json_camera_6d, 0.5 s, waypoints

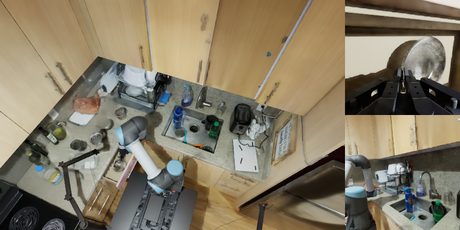R -472 413 1888, -16 84 52, -33 45 -83, 4. Camera 1876, 0 -54 -84
{"arm": {"position": [-0.472, 0.413, 1.888], "rotation": [0.930, 0.305, -0.204, -0.330, 0.452, -0.829], "gripper": 0.004}}

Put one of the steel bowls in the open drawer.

{"arm": {"position": [-0.471, 0.418, 1.892], "rotation": [0.930, 0.306, -0.202, -0.329, 0.453, -0.828], "gripper": 0.020}}
